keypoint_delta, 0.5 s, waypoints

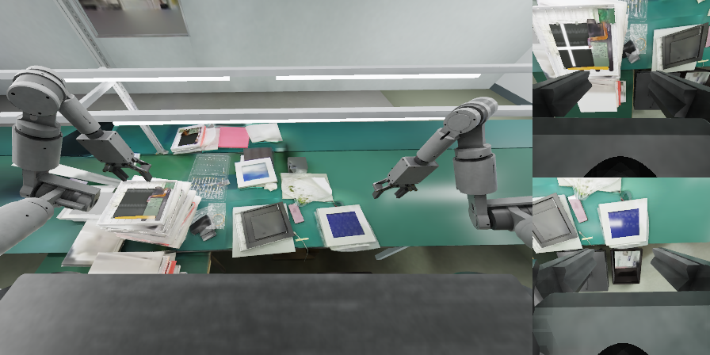R 473 591 363, 2 100 1, 100 -2 1, 74. L -481 511 390, -1 100 -1, 100 1 -2, 74. Base. Camera 1110, 0 79 61, 100 1 0

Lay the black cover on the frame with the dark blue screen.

L500500500500500500500500500 B524500497
